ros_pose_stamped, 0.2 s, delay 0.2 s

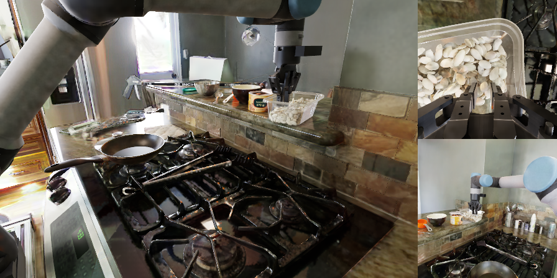R 785 -54 233, 0 -1 -100, -100 -9 0, 20. Camera 172 -536 392, 53 77 -35, 82 -57 -1
pose: {position: {x: 0.7853, y: -0.0544, z: 0.2333}, orientation: {x: 0.737, y: -0.675, z: 0.001, w: 0.004}}
gripper: {position: 0.0198}

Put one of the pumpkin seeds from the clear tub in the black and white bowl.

pose: {position: {x: 0.7863, y: -0.0550, z: 0.2325}, orientation: {x: 0.737, y: -0.675, z: 0.001, w: 0.004}}
gripper: {position: 0.0000}
